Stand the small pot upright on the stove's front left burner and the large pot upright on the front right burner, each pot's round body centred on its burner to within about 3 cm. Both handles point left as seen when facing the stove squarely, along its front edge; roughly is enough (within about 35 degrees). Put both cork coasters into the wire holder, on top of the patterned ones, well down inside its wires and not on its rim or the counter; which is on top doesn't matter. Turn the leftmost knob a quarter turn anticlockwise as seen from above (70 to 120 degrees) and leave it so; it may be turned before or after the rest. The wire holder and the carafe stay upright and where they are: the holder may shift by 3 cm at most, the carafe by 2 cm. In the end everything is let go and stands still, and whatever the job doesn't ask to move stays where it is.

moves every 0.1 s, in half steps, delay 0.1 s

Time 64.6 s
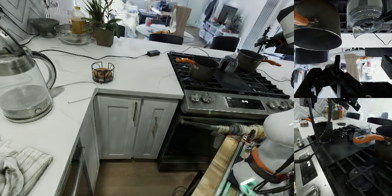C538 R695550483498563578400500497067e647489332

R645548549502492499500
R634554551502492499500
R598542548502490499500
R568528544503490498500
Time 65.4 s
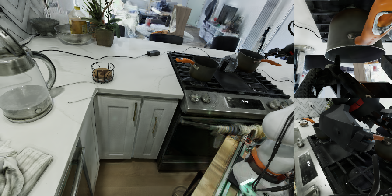C538 R725564490498564577400501497067e653495353

R492480511505492502500
R492482509505492502500
R495486507504494500500
R498492505
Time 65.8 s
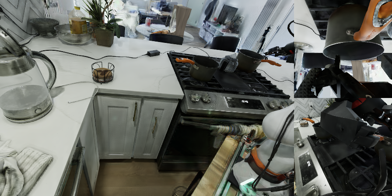C538 R724562491496563578400500495067e653495354

hold
hold
hold
hold
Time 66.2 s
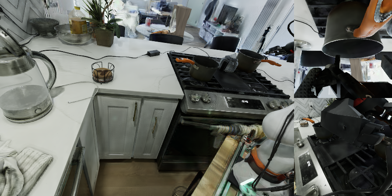C538 R724561491495562578400501494067e653495354

hold
hold
hold
hold
R498506501500500500485
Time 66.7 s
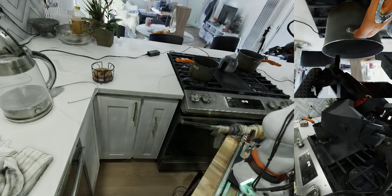C538 R724561491495562578400501494067e653495354

R499512503500500500485
R497528506500502500489
R497542511
R496554514
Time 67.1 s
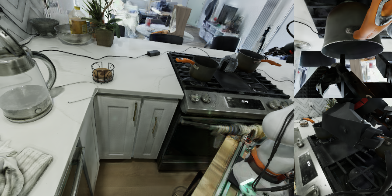C538 R724563492495562578400500493052e654496355

R497562515
R500560512
R500554509
R503546505
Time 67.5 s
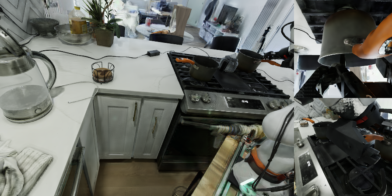C538 R723572494494562578400499493052e654497359

R504538503
R504526500
R505520497
R505512497
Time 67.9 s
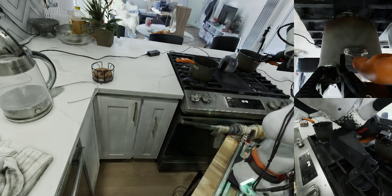C538 R723577495494562578400500493052e654499362

R505512497
R504512495499504498460
R504512495499504498460
R504512495499504498460
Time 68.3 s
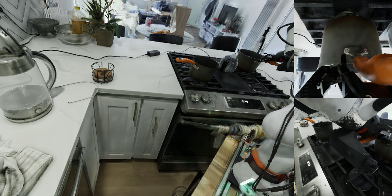C538 R723577495494562579400500493044e654499362

R504512495499504498460
R503512494497504499469
R503512494497502499471
R502508492497502499471
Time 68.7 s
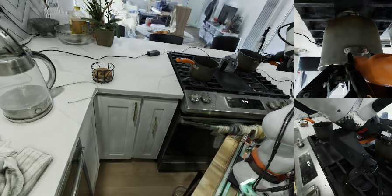C538 R723577496495561579400500494029e654499362

R504504491497502499471
R504492486
R505478484
R504462479
R504444475
R503438473
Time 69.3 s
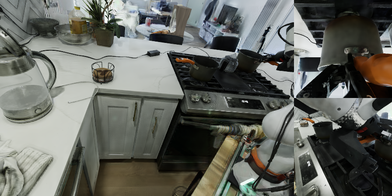C538 R723576495496562578400500494029e654499361

R500434475
R497438479
R493440483506502503490
R492442486506502503490
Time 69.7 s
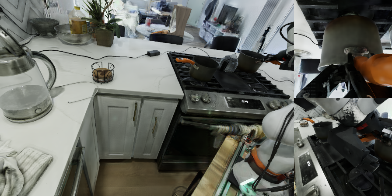C538 R725575493496564577400501494029e654498360

R491442489508502502490
R492442491508502502490
R492442491508502502490
R492444491506502503490
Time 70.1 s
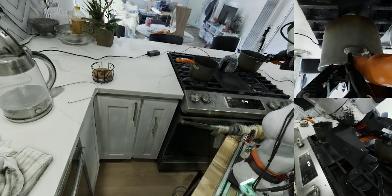C538 R725574493497564577400501495029e654498359

R492456493
R493474495
R495494498
R498508501
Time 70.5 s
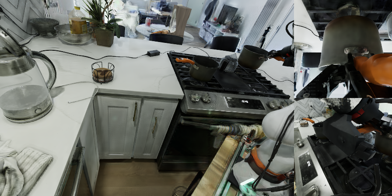C538 R724566491497561579400500496029e653496355

R500514504
R503510505
R506506506
R507502508
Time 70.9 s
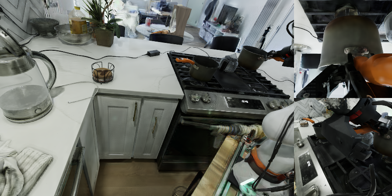C538 R723568491496562579400500495029e653495355

R507502508
R507500508
R505498509
R505496509
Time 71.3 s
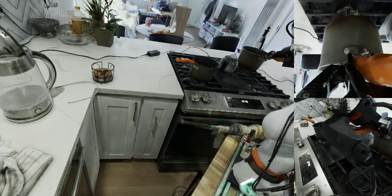C538 R723568491496562578400500495029e653496355

R504496507
R502498503
hold
hold
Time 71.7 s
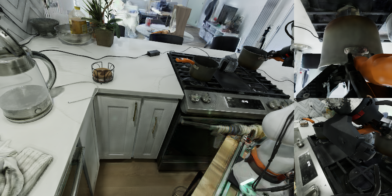C538 R724568492497562578400500495029e653496356

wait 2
R495498491500504500490
R491496484502508499490
R479490463503524496490
R465486442503538496490
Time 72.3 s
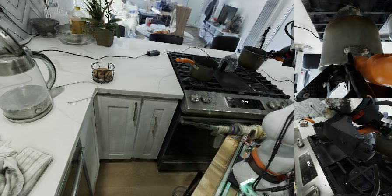C538 R724568492499562578400501498029e653496355

R446482420503548496490
R431480406503550496490
R433482409503544496490
R441484416503536496490
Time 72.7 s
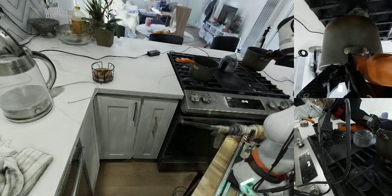C538 R721566486520561576403503523029e649493349

R455490429503526496490
R470492439502520495490
R480492449502516495490
R486490455501514493490
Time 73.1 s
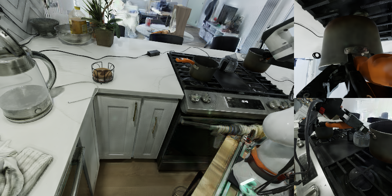C538 R715566479531561573407503537029e647491342

R488488459501514493490
R487486461502514492490
R486486462501514490490
R484490459501516490490
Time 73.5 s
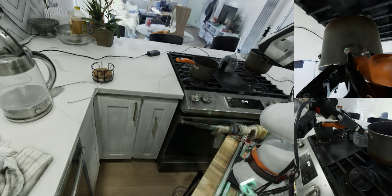C538 R713566477535562571410502543029e644490340

R480492452500524488490
R477496447499530487490
R474500437498542485490
R473506423496554481490
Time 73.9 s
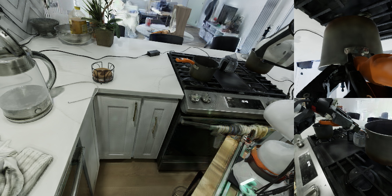C538 R710564474541561568414500552029e633491340

R475512415493564479490
R484514406492574477490
R495512406492576474490
R506504409494576469490
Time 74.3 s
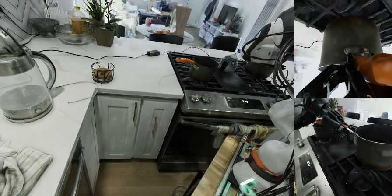C538 R701569468555564554430500572029e606500343

R521500424497566467490
R529502438498554469490
R537506456499536473490
R541510470500524479490
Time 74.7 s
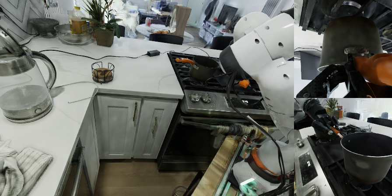C538 R697574460572561533453507588029e582520347

R541508479500514484490
R539508483500508488490
R535502485501506490490e495520519
R533496486501504490490
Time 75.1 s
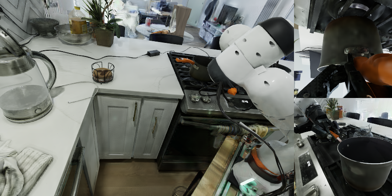C538 R698577458576558528460509591029e577527349

R532494487500504491537
R532494487500502491537
R523492492503502496536
R514502492505504504528
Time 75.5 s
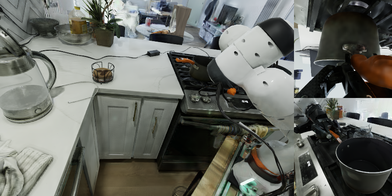C538 R699576459577557529460507591041e577528350

R505510493506504510519
R499514494507502517511
R500520488503502517500
R503524485499502514500
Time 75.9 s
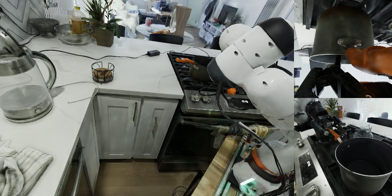C538 R698573461576556532460502592065e578527350

R507530480498502513500
R511532478497502511500
R512532477496502509500
R512530477495502507500
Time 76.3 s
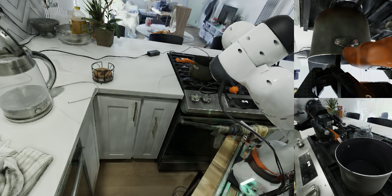C538 R697573462575558533460499592065e579525349

R511528478495502507500
R507522484496500505500
R504514491
R501506497
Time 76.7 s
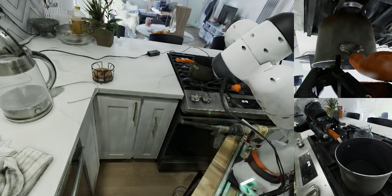C538 R699576459573561531462499592065e580524349

hold
hold
hold
hold
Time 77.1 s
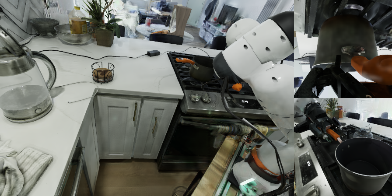C538 R699576459573561531461500592065e580523348

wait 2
R500492500
R498486501
R495466498
R493448495
R489424492
R486410487
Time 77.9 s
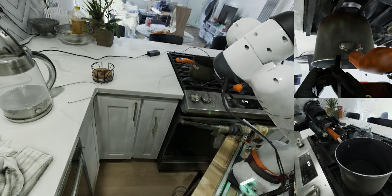C538 R697572459572561533459499591065e580522346

R480398486
R477390483496504497500
R476394482495504496500
R475398480495506496500
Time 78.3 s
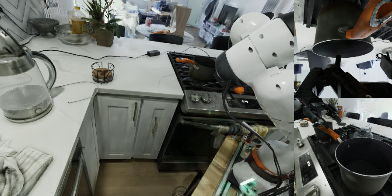C538 R694560459571562534459498591065e579522342

R482420480495506496500
R490438483495506496500
R498462485495506496500
R506476485494506494500
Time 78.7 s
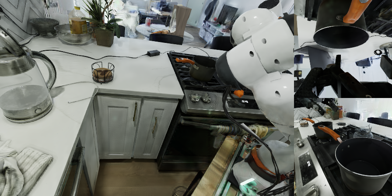C538 R690550458571562534459498591065e578522338

R506482485495506496500
R508484486497506495500
R507484487497506495500
R507484487497506495500
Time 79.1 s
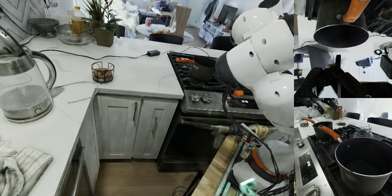C538 R690549457571562533459498591065e578522338

R505484488497506495500
R505488493
R503492496e502498499
R504498500e504496500
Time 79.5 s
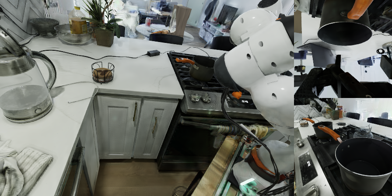C538 R690547456573561531460501592065e577523338

hold
R502502503
R502502503
R500502504
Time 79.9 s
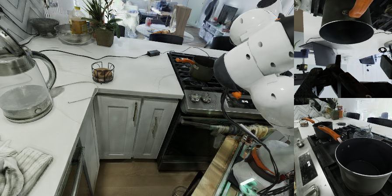C538 R691547455574560530462501592065e577523338

R497504504
R497504504
R497504504
R497504504
R497504504
R497504504
R497502504
hold
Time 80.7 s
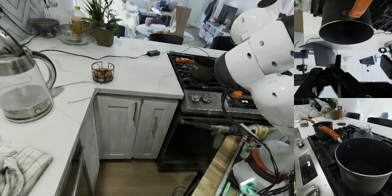C538 R691547456574561530462501592065e577522338

hold
hold
hold
hold
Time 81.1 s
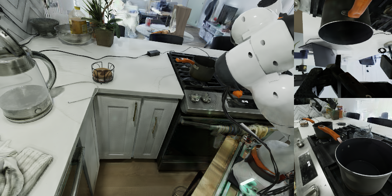C538 R691547456573561530461500592065e578522338

hold
hold
hold
hold
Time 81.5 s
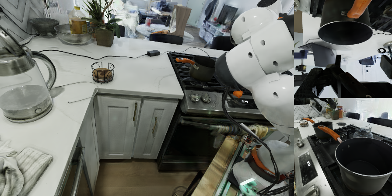C538 R691547456573561531461500592065e577522338

hold
hold
hold
hold
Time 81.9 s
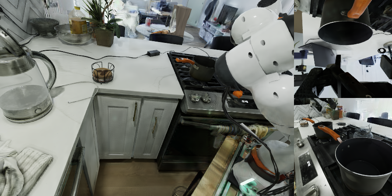C538 R691547456573561531461500592065e577522338

hold
hold
hold
hold
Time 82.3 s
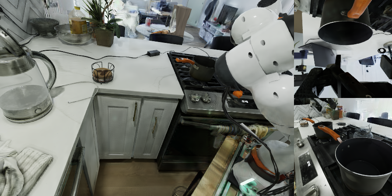C538 R691547456573561531461500592065e577522338

done
